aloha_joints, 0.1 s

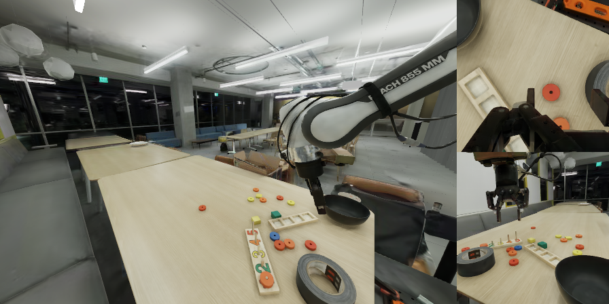R joints -9 -18 12 -142 -5 108 -20, 353 -13 168, -30 -17 -94, -41 91 -3, 60. Camera 273 485 460, 68 -69 -25, -71 -70 -1
[-0.162, -0.315, 0.212, -2.484, -0.094, 1.884, -0.343, 0.72]

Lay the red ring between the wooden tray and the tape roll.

[-0.151, -0.292, 0.199, -2.463, -0.075, 1.870, -0.367, 0.72]
